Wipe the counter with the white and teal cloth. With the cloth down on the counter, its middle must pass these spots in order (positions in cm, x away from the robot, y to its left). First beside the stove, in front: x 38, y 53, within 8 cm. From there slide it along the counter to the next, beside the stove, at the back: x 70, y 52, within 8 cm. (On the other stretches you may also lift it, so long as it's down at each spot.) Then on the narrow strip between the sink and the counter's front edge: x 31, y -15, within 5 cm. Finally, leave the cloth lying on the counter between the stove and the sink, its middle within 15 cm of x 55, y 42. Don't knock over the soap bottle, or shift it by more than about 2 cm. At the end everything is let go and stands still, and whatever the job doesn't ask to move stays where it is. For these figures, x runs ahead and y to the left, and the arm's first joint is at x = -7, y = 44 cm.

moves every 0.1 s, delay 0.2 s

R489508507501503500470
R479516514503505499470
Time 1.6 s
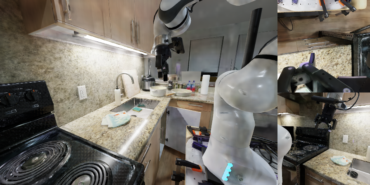C514 R531517375499594467452471417088e621445318

R475519516503506499474
R470523518503508498483
R466525520504509497492
R464525521504510498500
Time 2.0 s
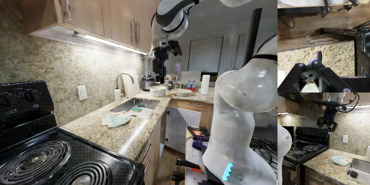C514 R526521379498595470449473419058e617443321

R462526522504511498500
R461525523504511498500
R461524523505511497500
R460523524505511497500
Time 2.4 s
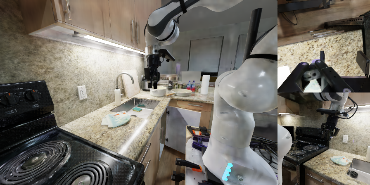C514 R516530385497597474441478422058e608439325

R459523525505511498500
R459522525504510498500
R459523526504510498500
R458523526504511498500
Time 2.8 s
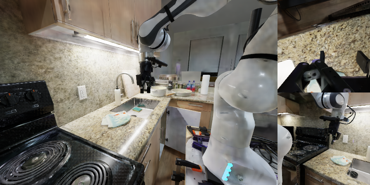C514 R506538391497598480434483427058e597436331

R458523526504511498500
R458524526504511498500
R458524526505511498500
R458524526505511498500
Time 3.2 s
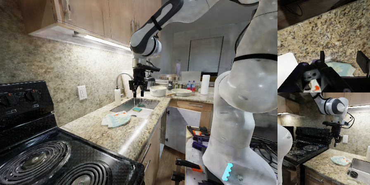C514 R496545398497599484427487433058e584435337

R458525526505511498500
R458525526504511498500
R458525526504510498500
R458525527505510499500
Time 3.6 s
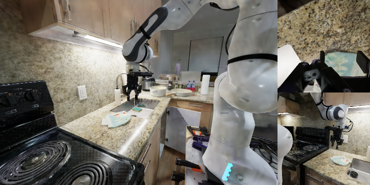C514 R486553405498599489421492439058e572437342

R457526527505511499500
R458526526505511499500
R459528525505511498500
R460529526505511498500
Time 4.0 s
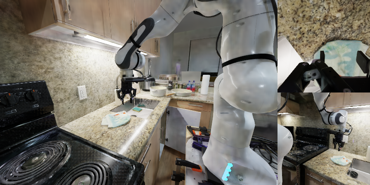C514 R476561411498600494416495447058e559441348

R462530525505510498500
R463532525504508499500
R467532524503505499500
R470529521503504500500
